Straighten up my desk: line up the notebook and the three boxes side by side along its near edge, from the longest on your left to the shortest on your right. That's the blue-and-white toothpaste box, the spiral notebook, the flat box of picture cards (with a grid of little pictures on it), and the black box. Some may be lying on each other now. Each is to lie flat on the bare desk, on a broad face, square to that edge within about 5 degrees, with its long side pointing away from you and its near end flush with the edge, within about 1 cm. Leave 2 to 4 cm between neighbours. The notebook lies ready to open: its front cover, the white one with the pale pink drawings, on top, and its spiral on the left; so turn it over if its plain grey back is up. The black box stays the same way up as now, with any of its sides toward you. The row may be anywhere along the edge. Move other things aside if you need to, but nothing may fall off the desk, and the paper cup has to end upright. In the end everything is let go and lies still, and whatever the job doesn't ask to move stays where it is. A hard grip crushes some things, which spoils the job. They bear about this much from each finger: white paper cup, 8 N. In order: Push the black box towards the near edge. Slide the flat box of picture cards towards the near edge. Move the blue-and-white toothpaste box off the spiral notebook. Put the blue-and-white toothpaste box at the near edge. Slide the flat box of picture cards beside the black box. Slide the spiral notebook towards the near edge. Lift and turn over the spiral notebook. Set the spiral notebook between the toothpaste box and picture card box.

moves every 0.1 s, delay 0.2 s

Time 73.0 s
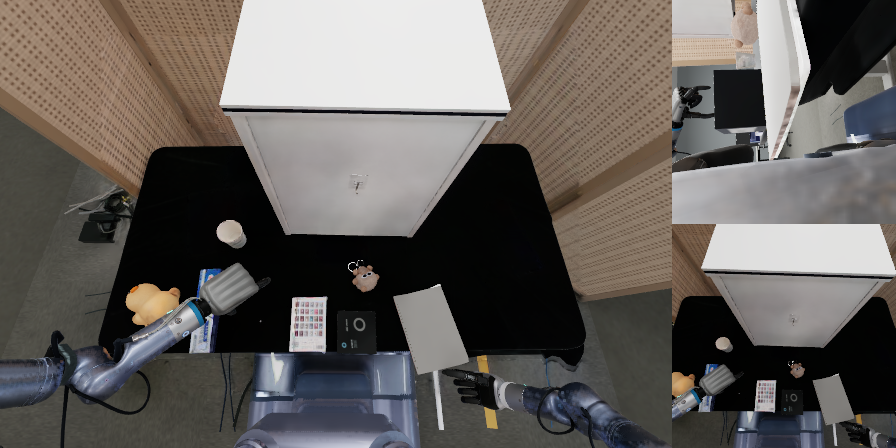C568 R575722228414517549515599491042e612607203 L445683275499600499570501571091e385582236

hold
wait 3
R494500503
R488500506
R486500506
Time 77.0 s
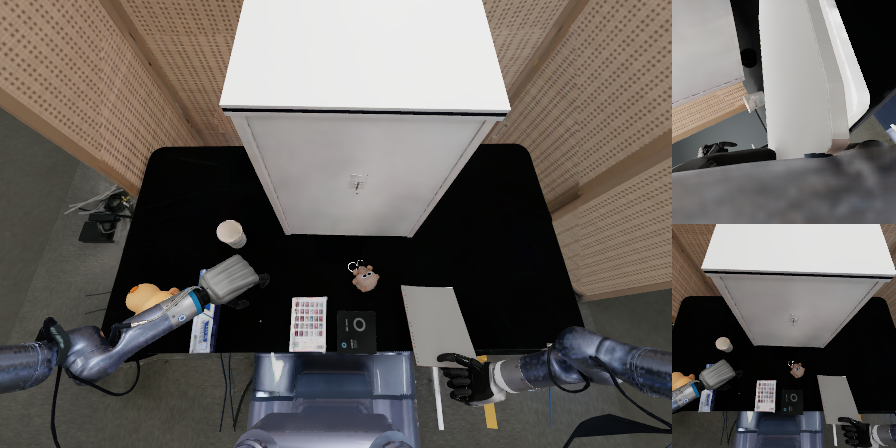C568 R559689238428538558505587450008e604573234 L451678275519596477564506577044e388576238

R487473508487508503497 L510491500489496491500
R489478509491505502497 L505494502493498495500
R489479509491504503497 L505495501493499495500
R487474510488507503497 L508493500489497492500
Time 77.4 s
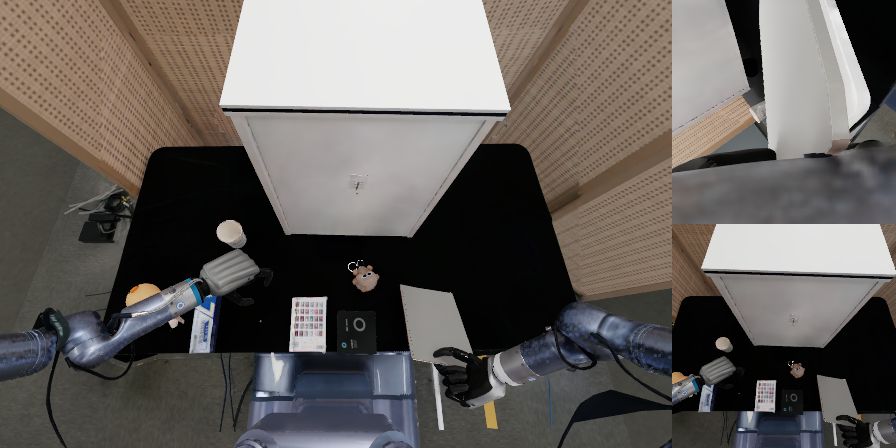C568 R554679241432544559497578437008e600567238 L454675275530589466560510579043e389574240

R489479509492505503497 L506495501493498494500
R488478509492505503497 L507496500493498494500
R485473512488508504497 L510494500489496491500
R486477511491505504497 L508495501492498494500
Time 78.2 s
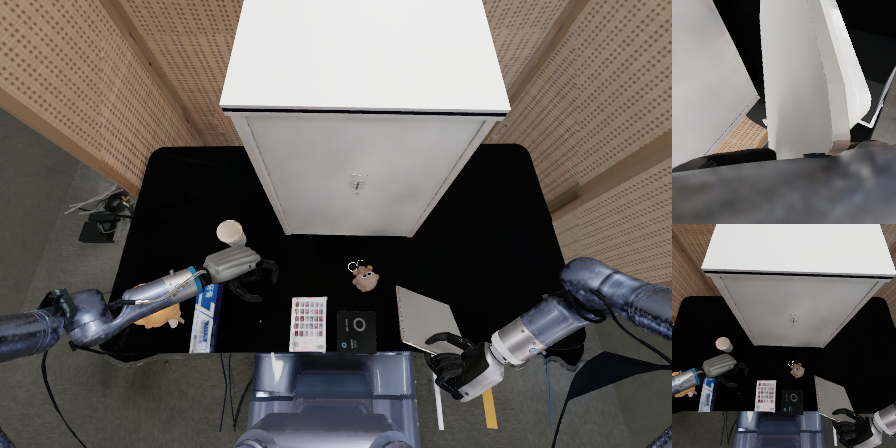C568 R543660248439557554476553418008e594562242 L460669276553566447555521581043e393574244

R483474513489506505497 L509493499489496491500
R484476512492505505497 L507495500492498493500
R485477513492505506497 L508496499492498494500
R484474515489506506497 L509494500489497492500
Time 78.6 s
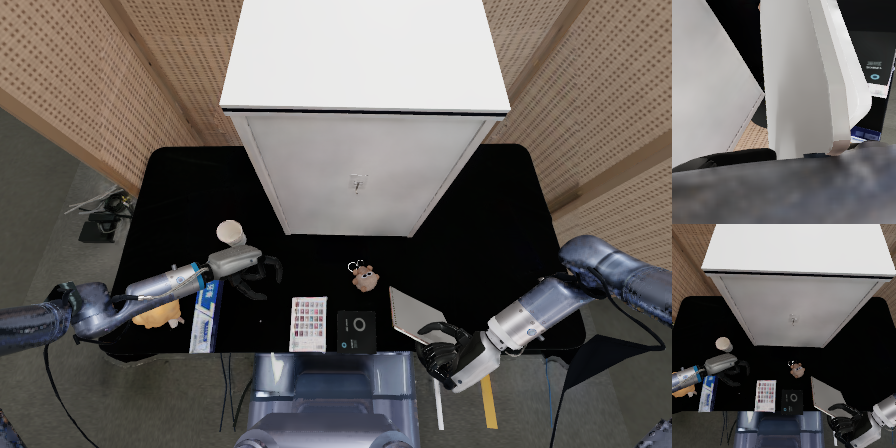C568 R539652251440561552468541415008e592562244 L463667276561555443554524581043e394576245

R484476514491505506497 L507495500491497493500
R484476514492505506497 L507496500492498494500
R483474516490506507497 L510494500490497492500
R484475515492505507497 L508495500492497493500
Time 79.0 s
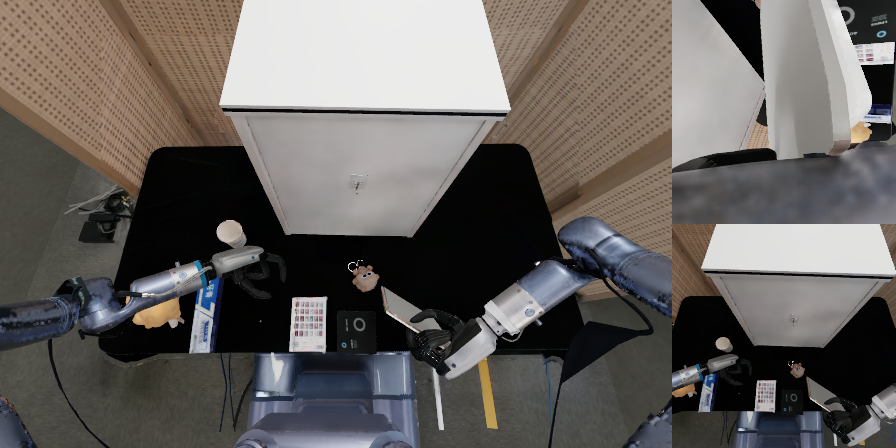C568 R533643256440564548459526413008e590563246 L466665276569540440552530580043e396578247

R485476515492505507497 L508495499492497493500
R484473518490506507497 L508494500490496492500
R485475517492505507497 L507495500491497493500
R485475517493505508497 L507495500491497493500
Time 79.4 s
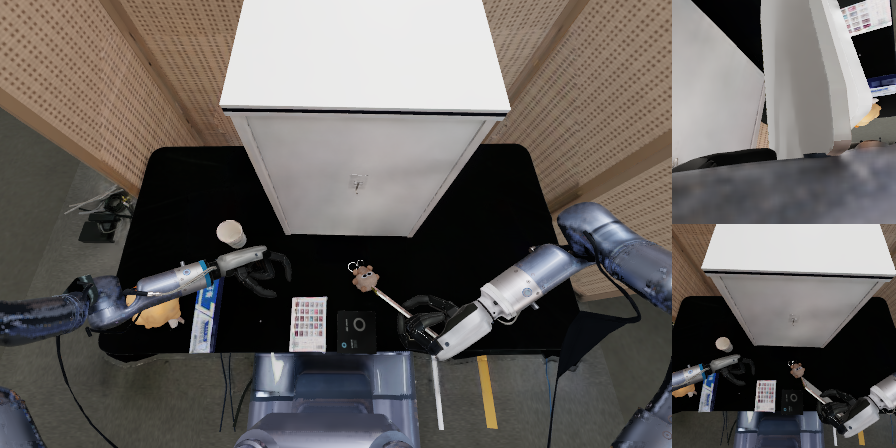C568 R528634262439566544449510414008e589566248 L470662276576523439552534578043e397581248

R485473519491506509497 L508494499490497492500
R486474518492505508497 L508495499491497493500
R486475518493505508497 L507496500491497493500
R485472520492506509497 L508494501489496492500
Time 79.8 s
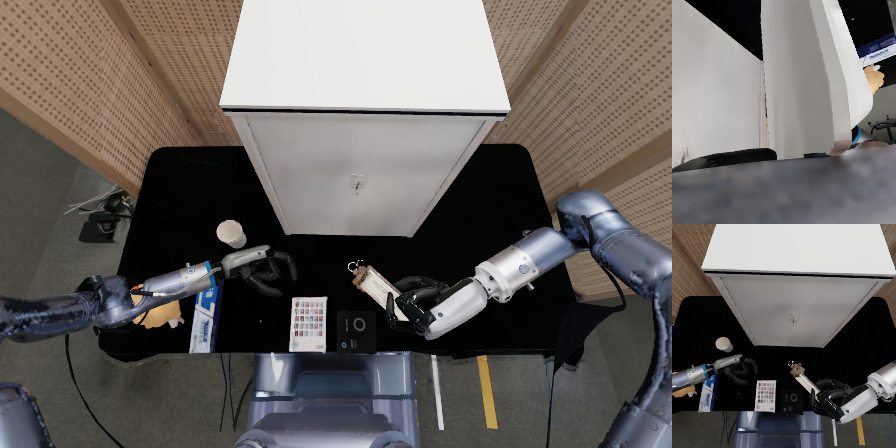C568 R522624269436565540442493419008e588569250 L473660277580506441553539575043e398584250

R487474519493505509497 L507495500491496493500
R488474520493505509497 L507495500491496493500
R487473521492505509497 L508494500490496492500
R488473520493505509497e503511500 L508494500491497492500
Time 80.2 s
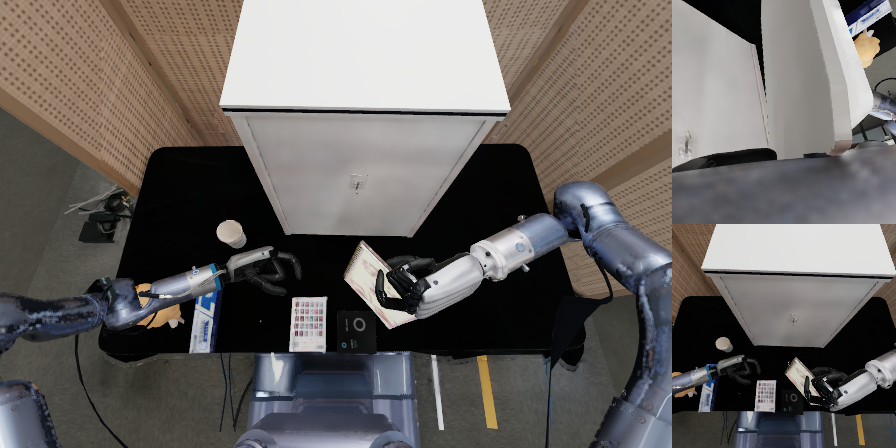C568 R517615276432564537437477425008e587572251 L476657277583490446553544572043e399588250

R489473521493505510497e504512500 L508494501491496492500
R490472524494506510497 L509493501490496492500
R491475522495506509497 L508494500490497492500
R492478519495505508497 L509493500489496491500
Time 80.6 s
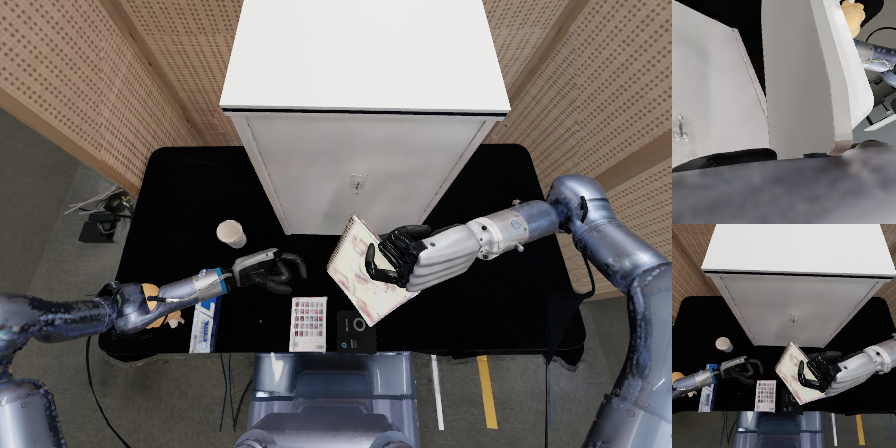C568 R513603285427559534436459435008e587576252 L480655277584471454555549568043e399592251

R492479518494504508497 L511492501487495490500
R495485512497503506497 L508495500492497493500
R498493505 L508495500492497493500
R499497501 L510493501487495490500
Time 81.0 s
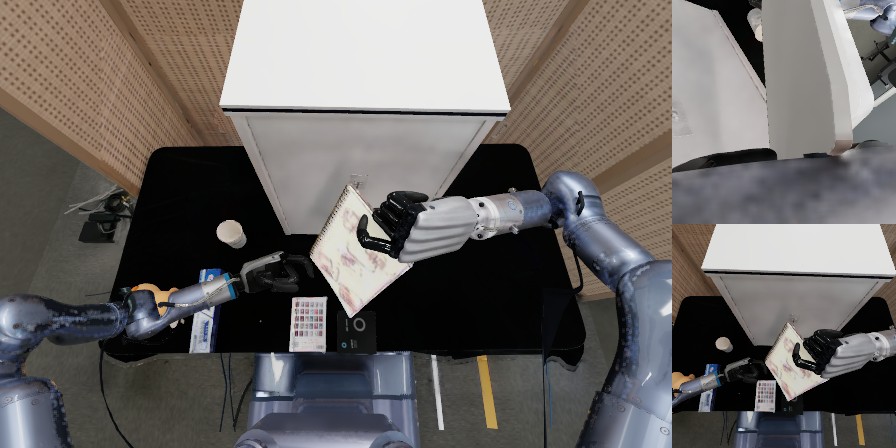C568 R510597292424555534436449442008e586578253 L483652277581455463557552564043e400595251

R499497501e505505498 L512492500485494488500
R499497501e505505497 L511494500487495490500
L507496501492497494500
L505496501493497494500
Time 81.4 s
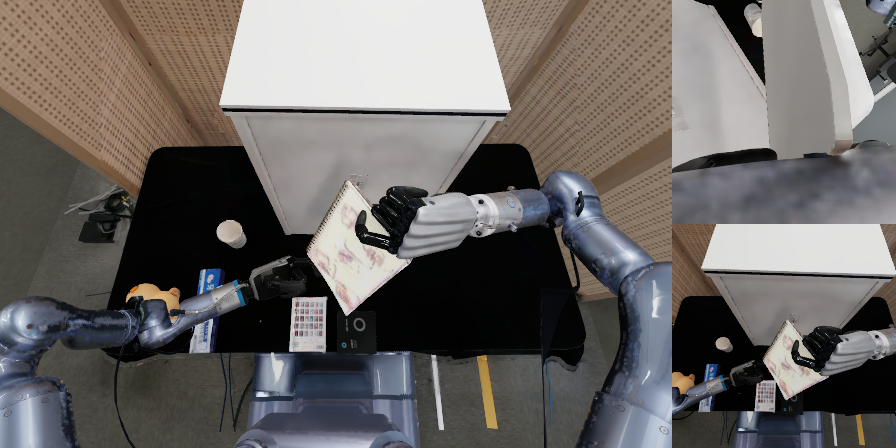C568 R510596292424555535437448442008e587578253 L487650277577440477560554559043e401599251

L505497501492496494500
L507497499492497494500
L506497501493498495500
L505497501493497495500
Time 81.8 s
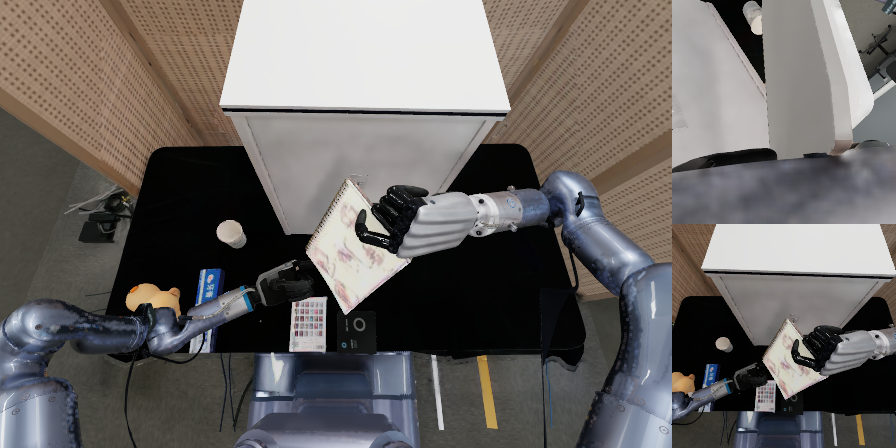C568 R510596292424554535437448442008e587579253 L489648277572431487562555556043e401602250

L506497500493497494500
L504499500495498496500
hold
hold
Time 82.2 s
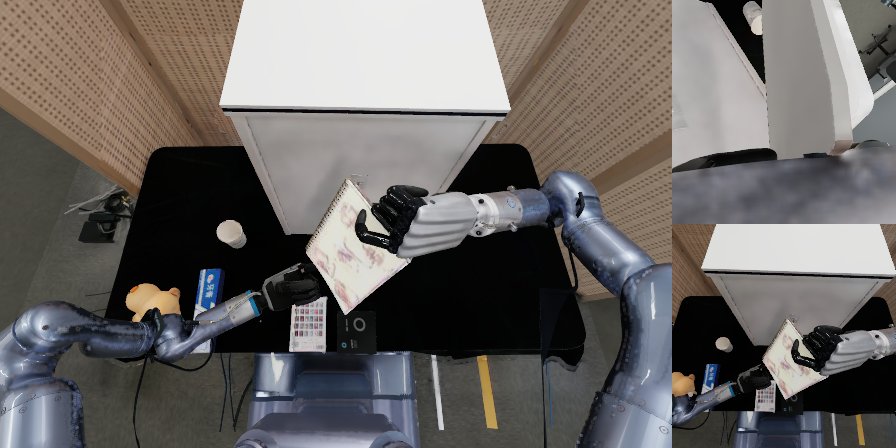C568 R510596292424554535437448442008e587579253 L492647277566425497565555552043e402605250

hold
hold
L503494499
L507489498
L509486498
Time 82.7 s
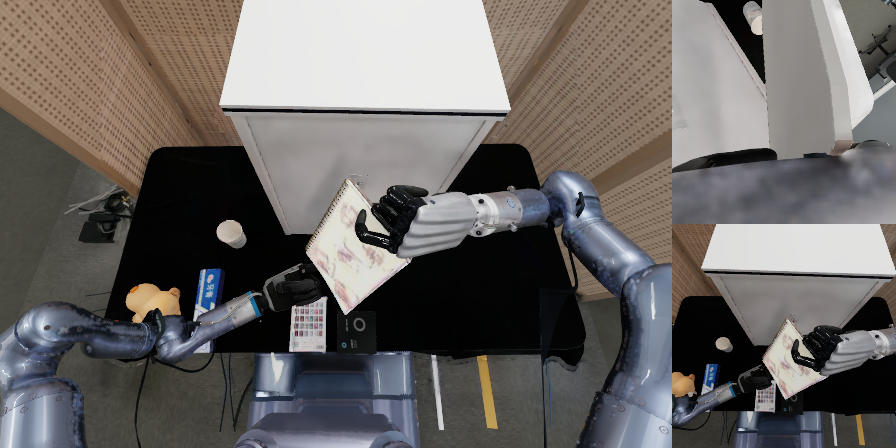C568 R510596292424554535437448442008e587579253 L492646278566425497565555552043e402605250

L509486499
L509486499
L509487498
L506492499500500500491
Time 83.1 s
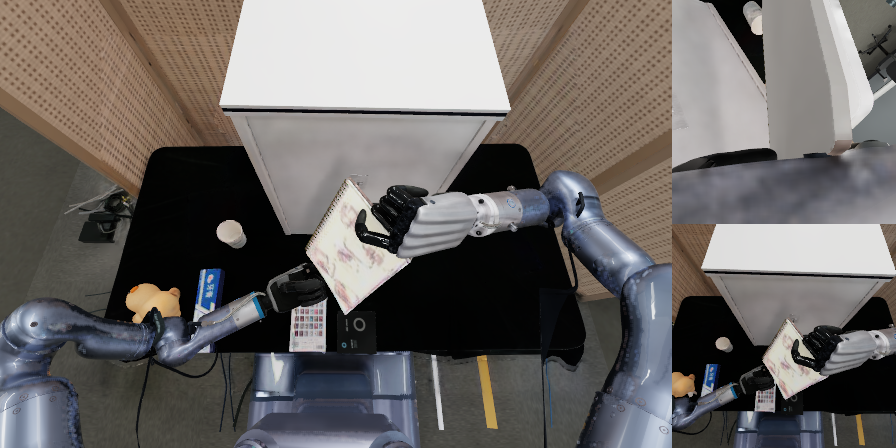C568 R510596292424554535437448442008e587579253 L495641277566425498565555552043e402601251

L502498500500500500491
L500501500501501501481
L501500499501501501481
L501500499500500500485
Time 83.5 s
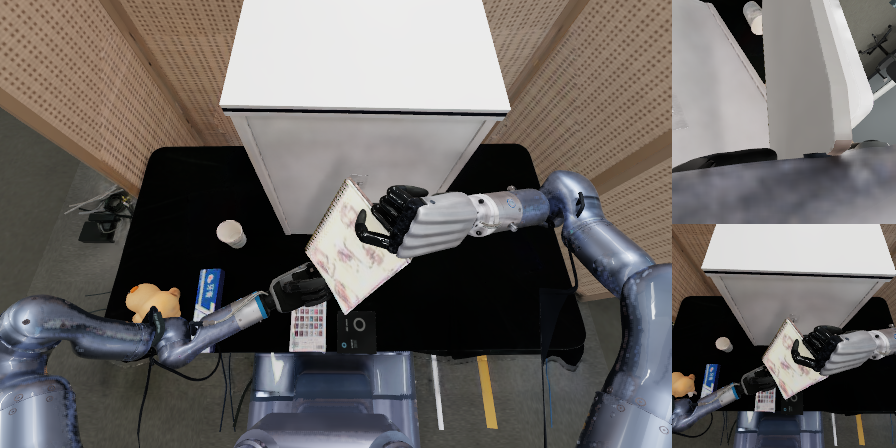C568 R510596292424554535437448442008e587579253 L497638277566425498565555552029e402600251

L501501500500500500490
L500501500500500500494
hold
hold
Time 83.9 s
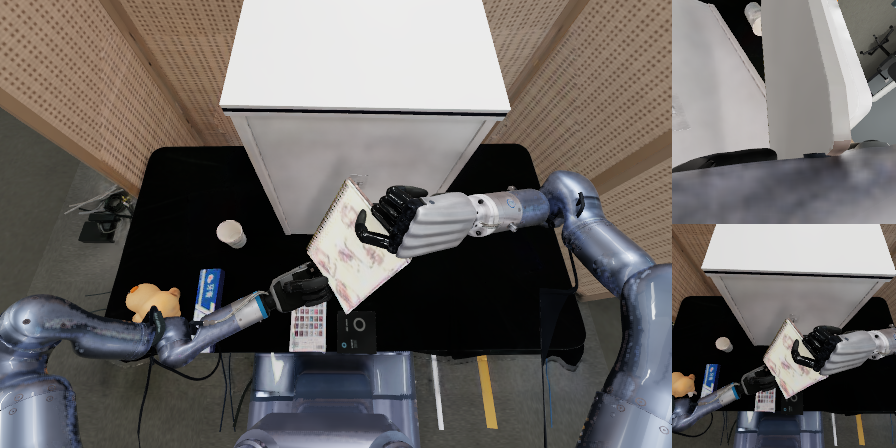C568 R510596292424555535436449442008e587579253 L497638276566425497565555552008e402599251

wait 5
R500499500500500500536
R500499500500500500536
R500501500500500499523
R500505500500500498506 L500496501
R500504500 L500496501
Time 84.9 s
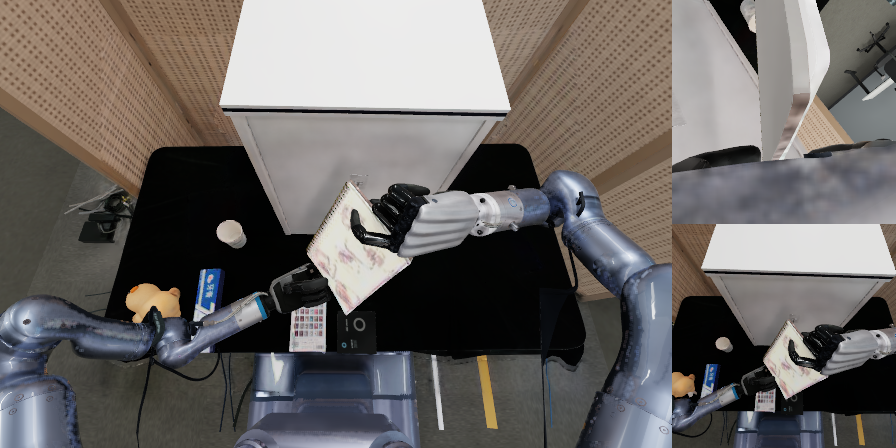C568 R510595292423553535437448442033e587579253 L497639276567425498565556552008e402600251

R500503500 L500497501
L501499500
R507495495 L500499500
R513488491
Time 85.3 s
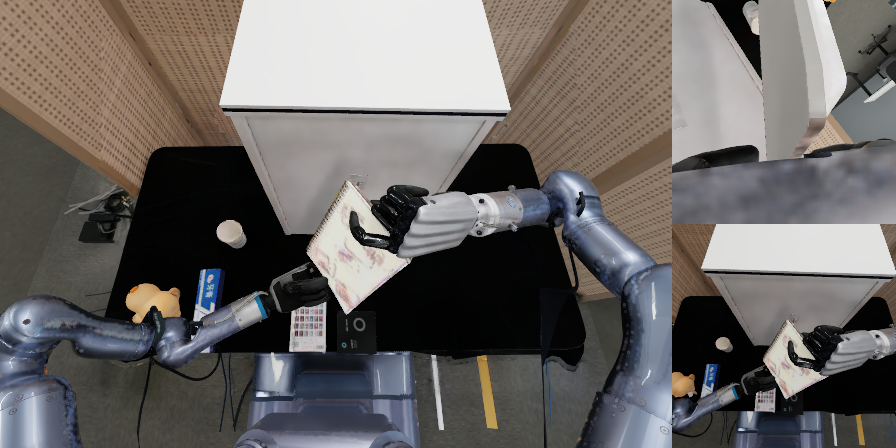C568 R510596292424554535437448442035e587578252 L497639276566425498565555552008e402600251

R518484489
R519484488
R519493491497504502540 L495505496497498502496
R519503495493508503540 L489510493494495504496
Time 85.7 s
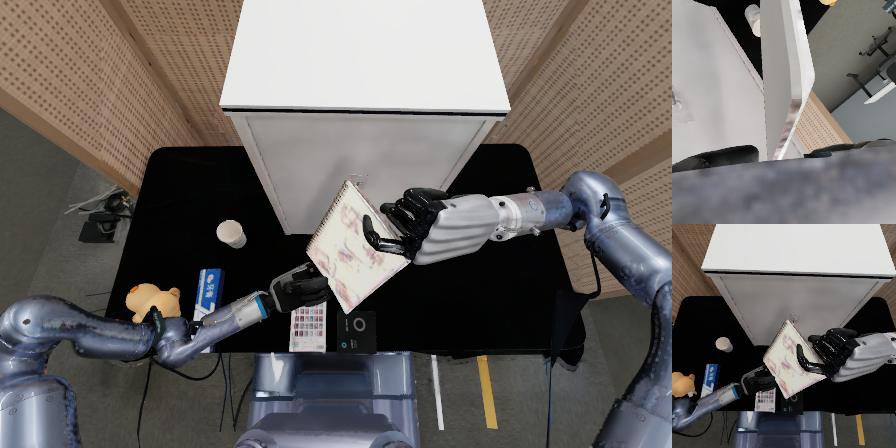C568 R515591288424555535436449442035e591575249 L497638276566425497565555552008e401599251

R523513497489512504538e525502475 L481518488490492506496
R526516497488514504523e526505472 L477522486487489506496
R516510498493508503512 L485516491491493504496
R514509499494508503500 L485516491491493504496
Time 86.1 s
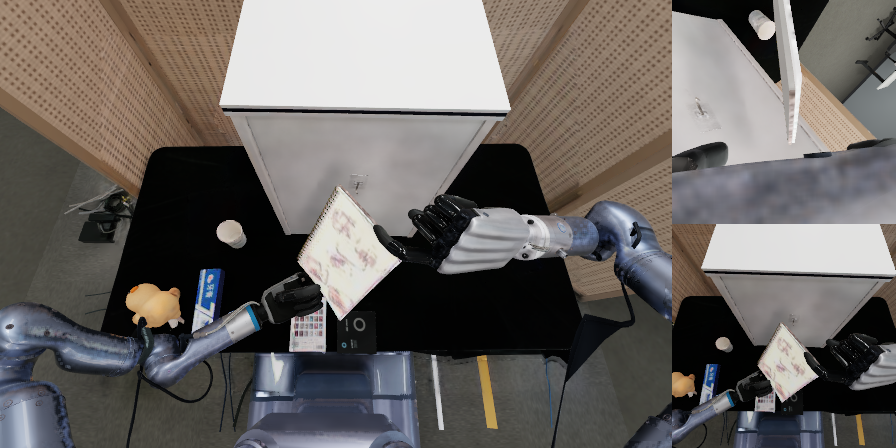C568 R523593286426555538433440456085e598573242 L492643273570429509557563552008e397599248

R518512498491511504500 L480521487490491506496
R517513498492509502500 L483519489490493504496
R517513499492508502500 L483519491491493504496
R520516498491510504500 L481522487490491505496
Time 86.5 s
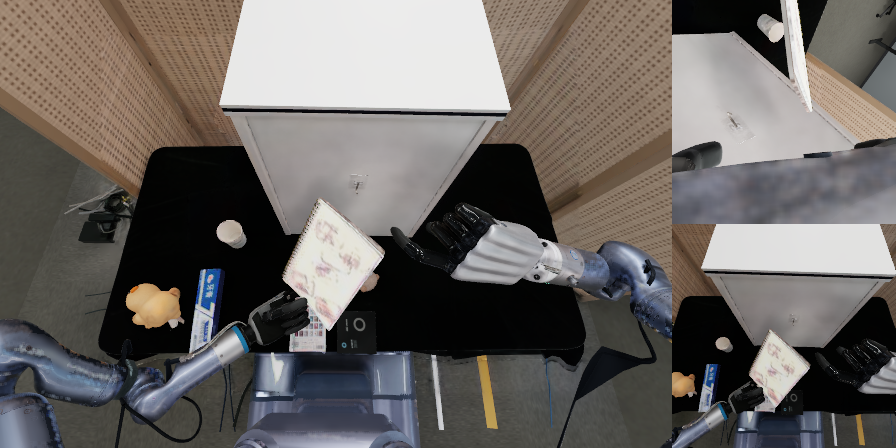C568 R531599285429557542430433474090e605574234 L485651268572437528547574548008e392601242

R517515498492509503500 L483521488490492505496
R516515498492509503500 L484520489491492504496
R520516498491511504500 L481523487490491505496
R517515498492509503500 L484521488490493504496
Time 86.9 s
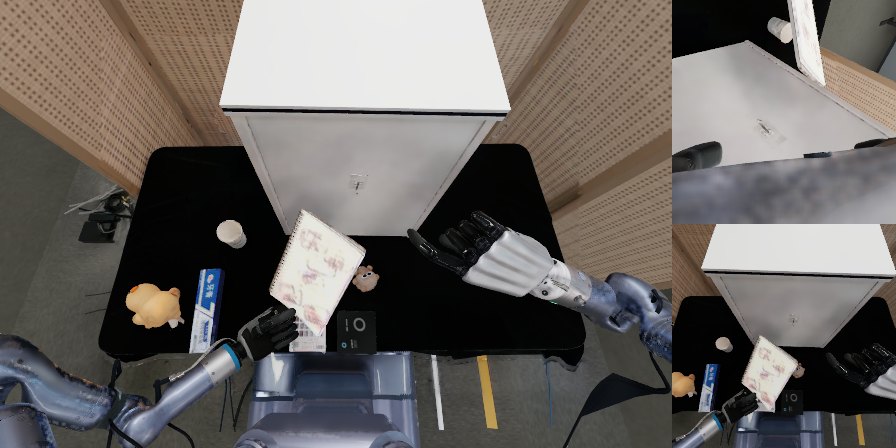C568 R537603285432559544431429488090e608575229 L479657264572444541538582544008e389604238

R516515499492509503500 L484519488490493504496
R519517498491511504500 L481522486490491505496
R517515498492509503500 L484520487491493505496
R517514498492509503500 L484520487491493504496
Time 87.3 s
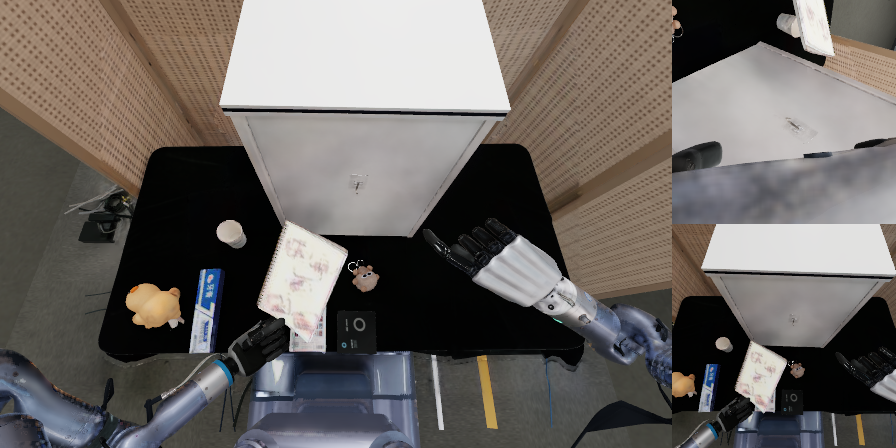C568 R544610284435561546434425506090e611577224 L472666259570455556528589536008e386606234

R520517498491511504500 L481523486489491505496
R516515498492509503500 L485521487490493505496
R516515498492509503500 L485519488491493504496
R520517498491511503500 L482522486490491505496
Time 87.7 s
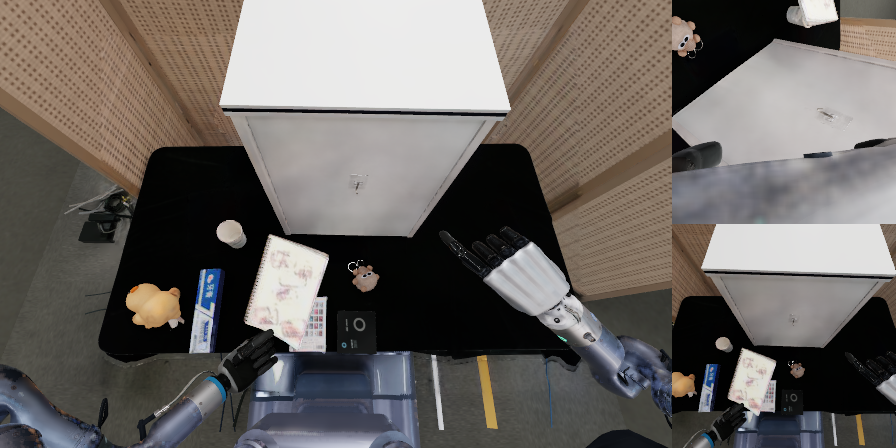C568 R551616283439564547439424523090e613578219 L464674254566469569518595526008e385609229

R517515498492509503500 L485520487491493504496
R516515498492509503500e504504485 L485519487491493504496
R519517498491511504500e504504483 L481523485489492505496
R517514498492509503500 L485520487491493504496
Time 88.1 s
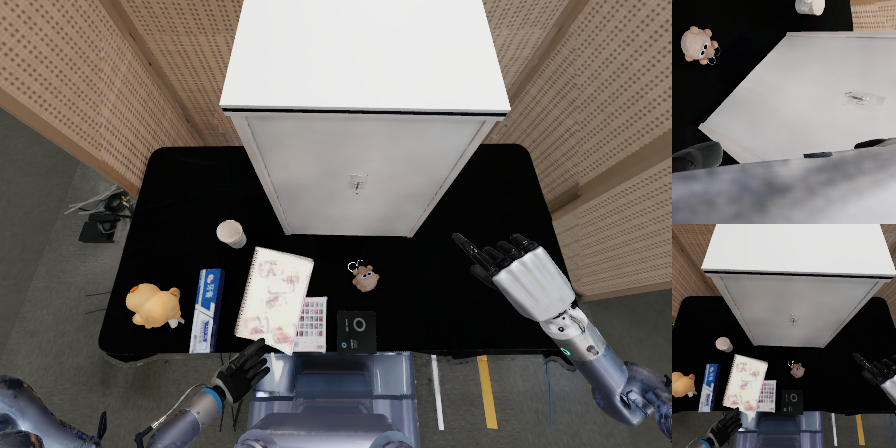C568 R558622282443567548446426539090e614579214 L458682250559481578510598516008e384612226

R516513498492509503500 L486520488491493504496
R519516498491511503500 L483524486490492505496
R517515498492509503500 L485521487491493505496
R517515498493509503500 L486522488491493504496
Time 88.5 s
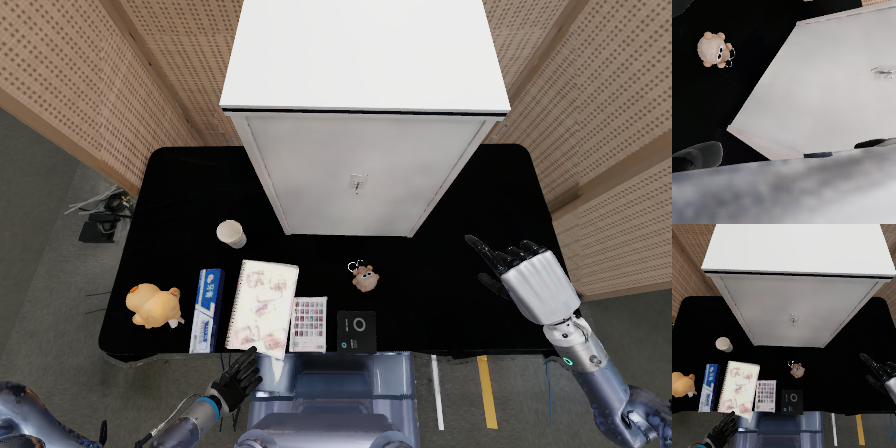C568 R565628282446570547456429555090e615580209 L451691245551496586502600503008e384614224

R519516498492510503500 L484526488490492504496
R517516497492509503500 L485525487491493504496
R516515498492509503500 L491528490494495503496
R518516498491510504500 L494533493495496502496
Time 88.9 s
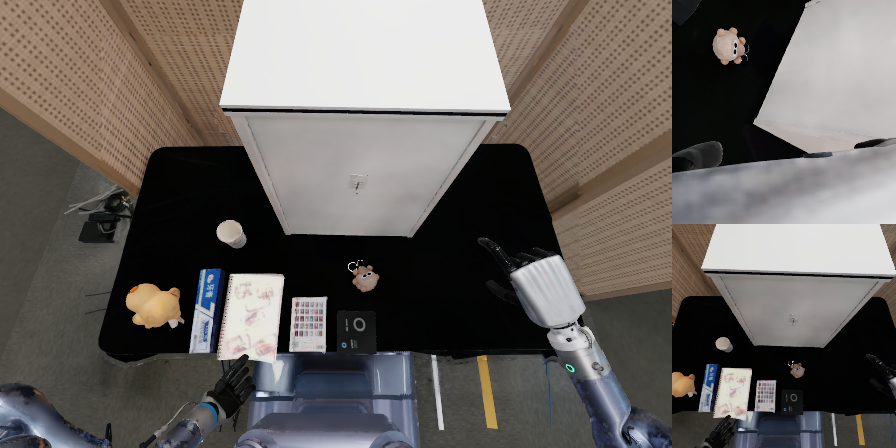C568 R572634281449573546466434567090e615580206 L444700240541510591496599491008e385617223

R517515498492510503500 L495531494496497501496
R520519497491511503500 L499528496
R522522497490512504500 L501527497
R517517497493509503500 L503518497
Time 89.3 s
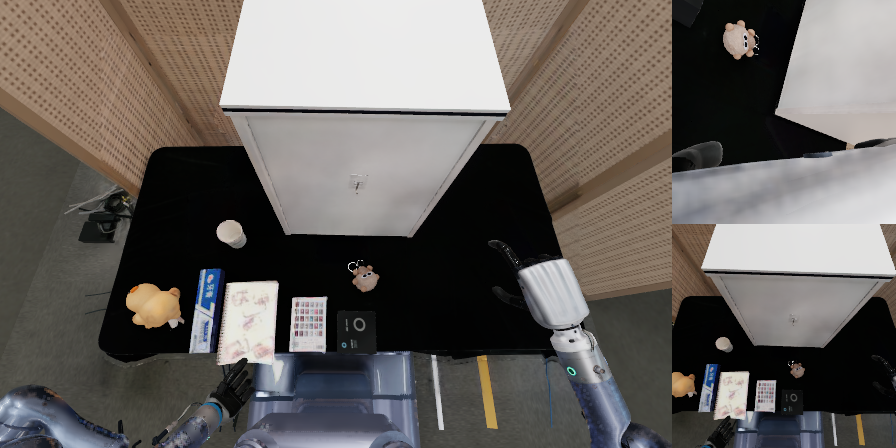C568 R580641280453576544481442579090e616580204 L441714238535517592493599485008e388622221

R512514498494507503500 L503507498
R512514498494507502500 L503501498
R512513498494506502500e500501493
R509511498495505502500e500501493
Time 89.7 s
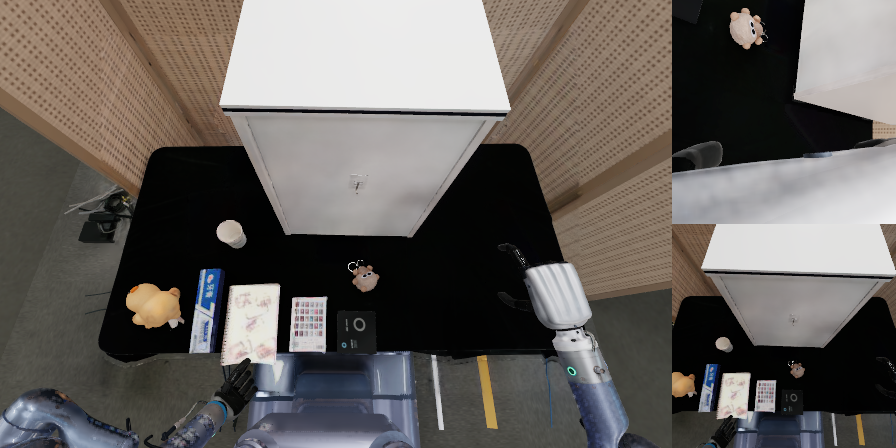C568 R585647280455579542492449586090e616581203 L441718238535517592493599484008e389625220

R507507499497504501500
R506505500498503501500
R505505500498503501500
R505506500498503501500
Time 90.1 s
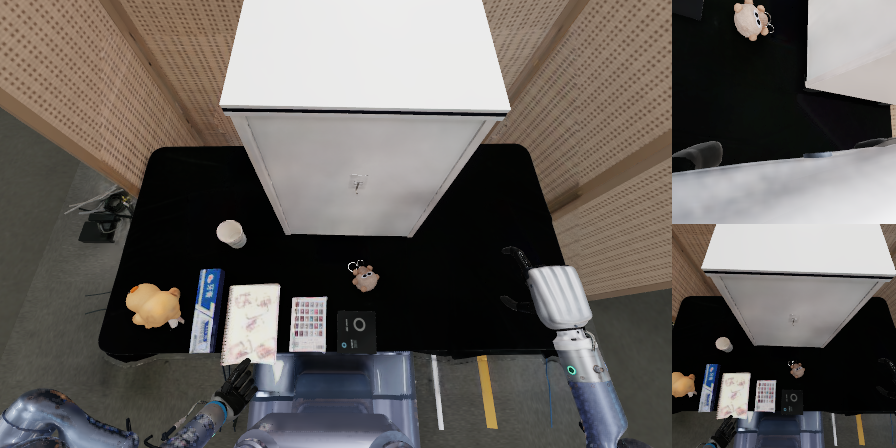C568 R589651279456580540498455589090e616581201 L441718238535517592494599484008e389625220

R505506500498503502500
R506505500498503501500
R505504500498503501500
R502502500
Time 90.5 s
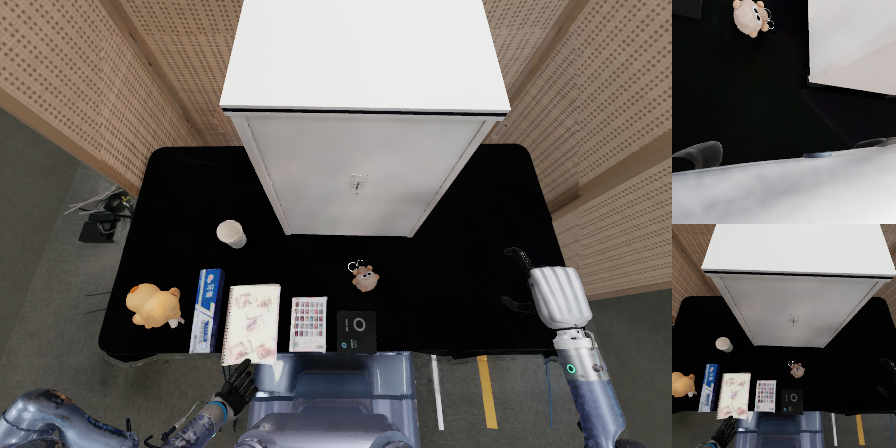C568 R591653279456581539503458591090e616581201 L441718237536517592494599484008e389625220

hold
hold
hold
L500504500
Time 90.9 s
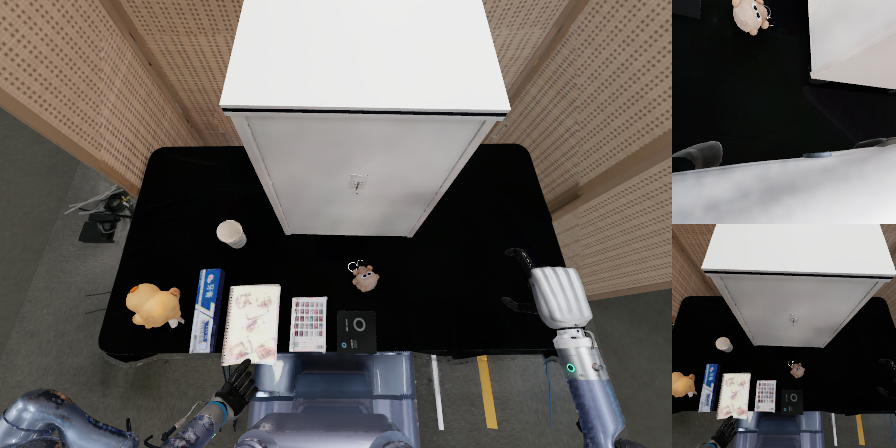C568 R592654279456581539504459591090e616581201 L441718237536517592494599484008e389625220

L501507500
L501507501
L502507501
L501505501
L500504500
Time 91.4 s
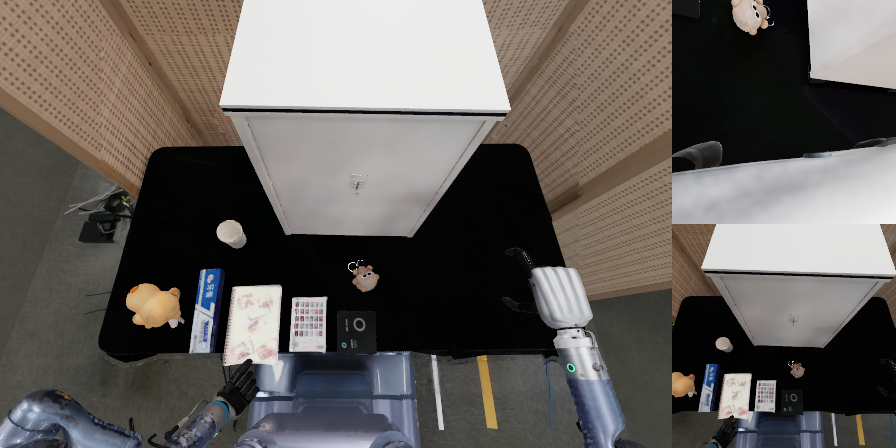C568 R592654279456581539504459591090e616581201 L442721237536517592494599484008e390626220

L500506500
L499504500499499500528
L499502500499499500528
L499501500500499500519
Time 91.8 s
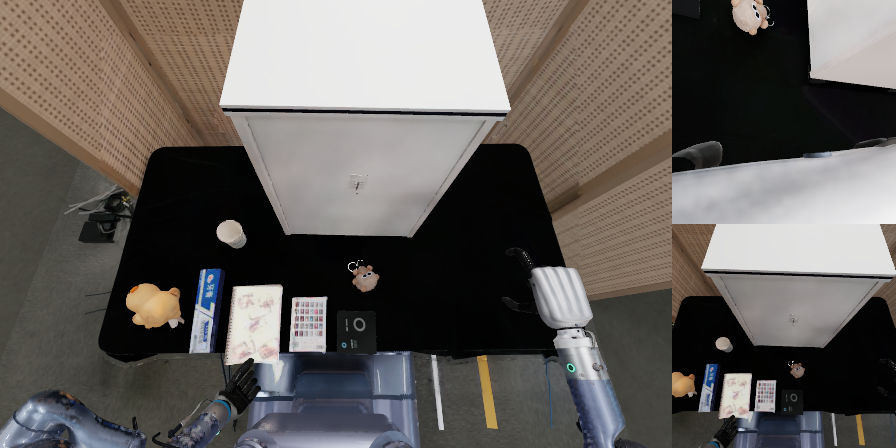C568 R592654279456581539504459591090e616581201 L442722237536517592494599484011e391627219

L499500501500500500506
hold
hold
hold
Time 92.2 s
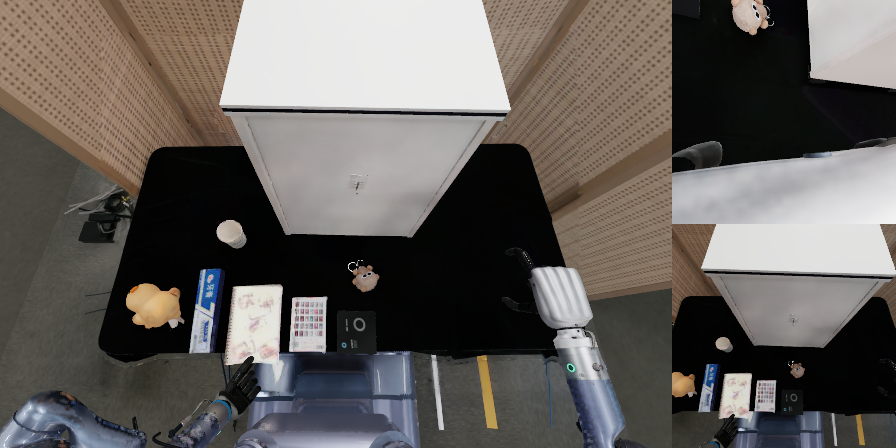C568 R592654279456581539504459591090e616581201 L442723237536517592494599484026e390627219

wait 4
L499500492
L499500485
L497502480500500501491
L498503481500500500491
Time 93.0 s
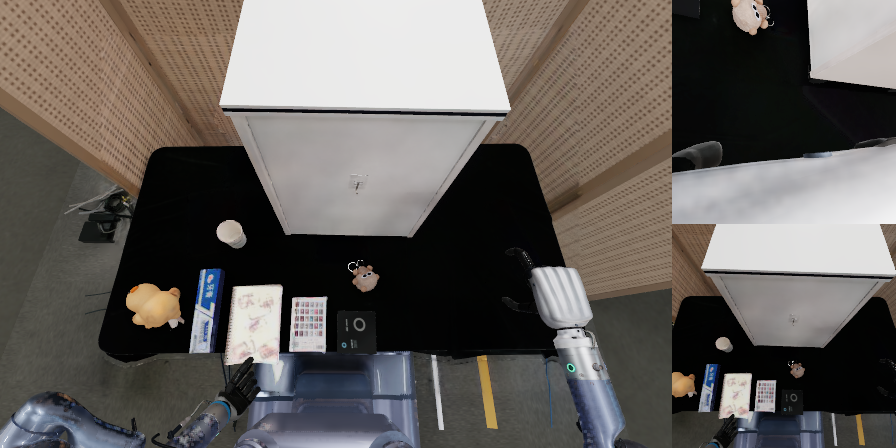C568 R592654279456581539504459591090e616581201 L442723235536517592494598484026e390627217

L498502492500500500484
L500501503500501500485
L500500509500501500490
L500500509
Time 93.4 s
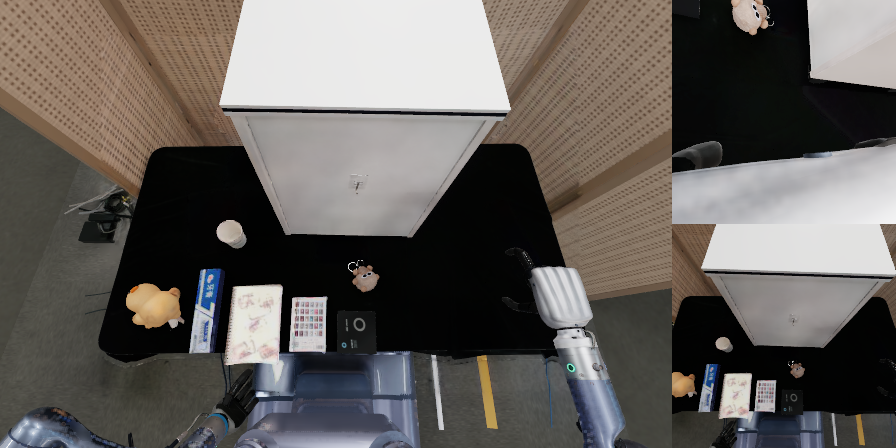C568 R592654279456581539504459591090e616581201 L441723231535518592494598483009e390628214

L500500510
L501500512
L500500512
L500500511
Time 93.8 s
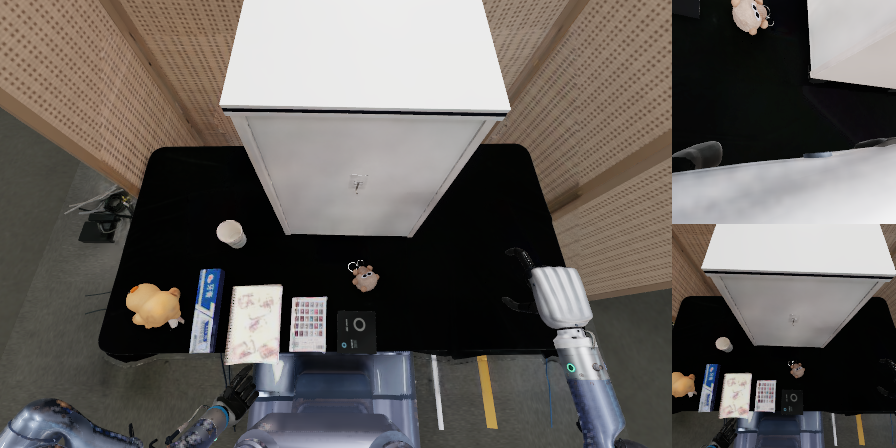C568 R592654279456581539504459591090e616581201 L441723235536518592494598483000e390627217

L500500509
L500500508
L500500508
L499500508
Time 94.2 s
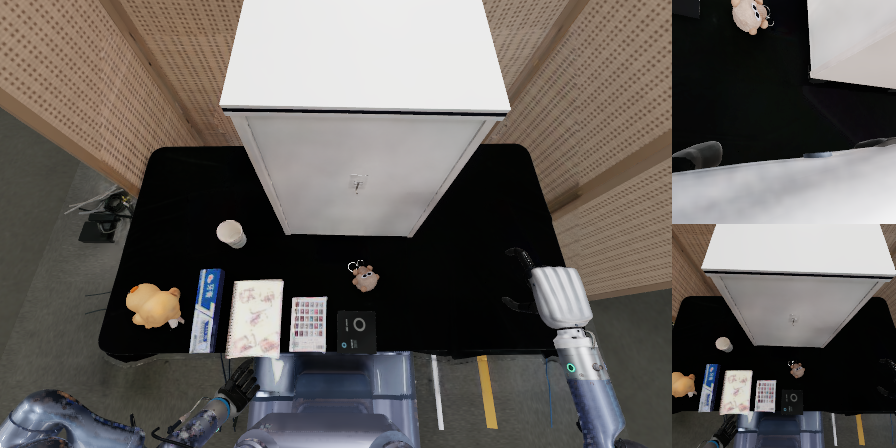C568 R592654279456581539504459591090e616581201 L441723239536518592494598483000e390626220

L499500507
L499500504
L500500502
hold
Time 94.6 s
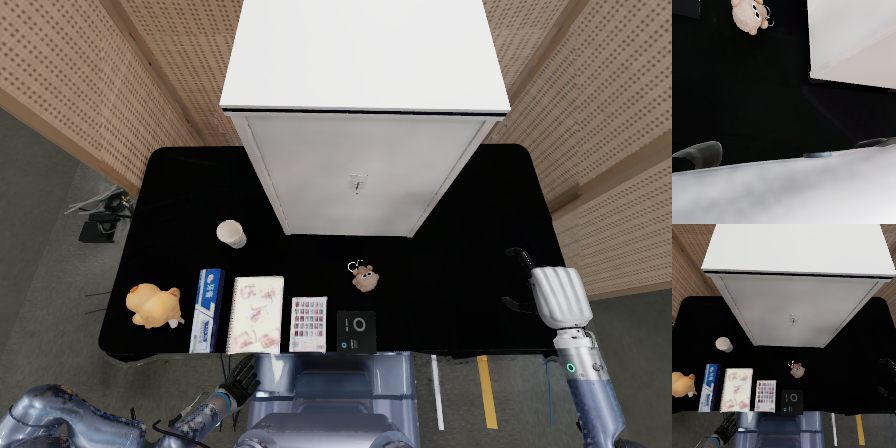C568 R592654279456581539504459591090e616581201 L441723241536518592494598483000e390625222

hold
L500499491
L500497481
L498481478
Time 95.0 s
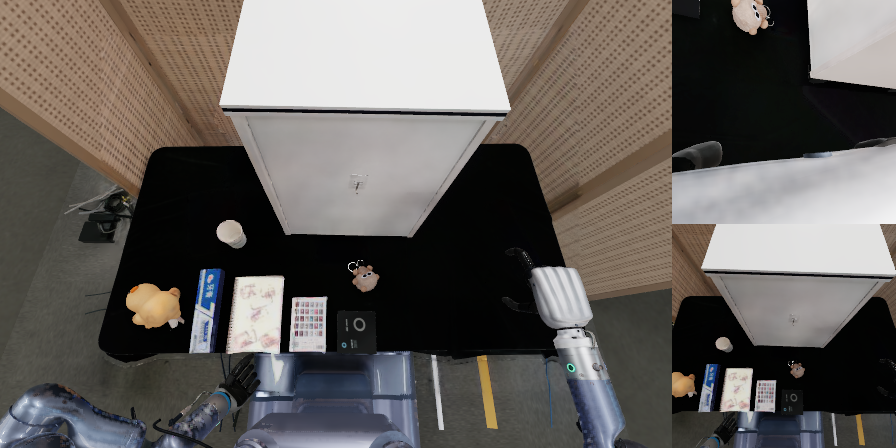C568 R592654279456581539504459591090e616581201 L441723241536518592494598483000e390625221

L498465483
L483458485501499501540
L471458483501499501540
L470468485500500501540
